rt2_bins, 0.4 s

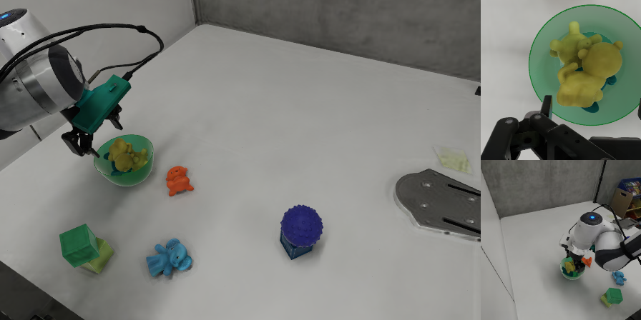R 586 279 131, 20 -1 -98, -98 1 -20, 87. Camera 235 -294 670, 59 34 -73, 46 -89 -4

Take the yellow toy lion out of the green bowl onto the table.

0 127 128 128 128 128 127 2
